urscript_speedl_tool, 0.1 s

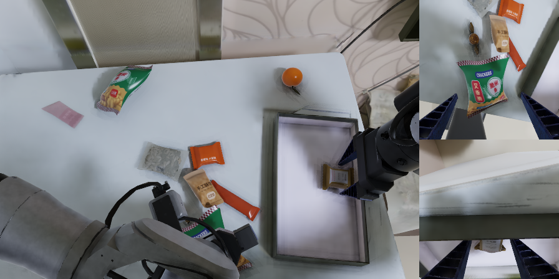R 271 746 260, -19 98 2, -9 0 -100, 62. L -5 660 109, 5 92 40, 88 -22 41, 103. Camera 768, 0 91 42, 100 0 0

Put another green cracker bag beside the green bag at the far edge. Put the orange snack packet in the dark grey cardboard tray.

speedl(in_tool([-0.032, 0.014, -0.116, -0.06, 0.01, 0.01]), a=5) # right
rq_move(102) # right
speedl(in_tool([0.000, 0.000, 0.000, 0.00, 0.00, 0.00]), a=5) # left
rq_move(0) # left
